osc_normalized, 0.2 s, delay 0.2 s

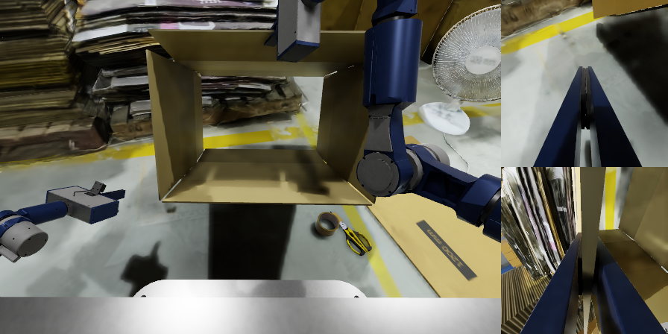R 697 -47 705, 70 28 -66, -69 1 -73, 4. L 559 422 282, 70 -25 -67, -34 -94 -1, 0. Base. Camera 117 1 924, 66 0 -75, 0 -100 0

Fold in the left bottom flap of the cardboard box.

[0.000, 0.000, 0.000, 0.000, 0.000, 0.000, 1.00, 0.000, 0.000, 0.000, 0.000, 0.000, 0.000, 1.00, -0.037, -0.005, 0.033]
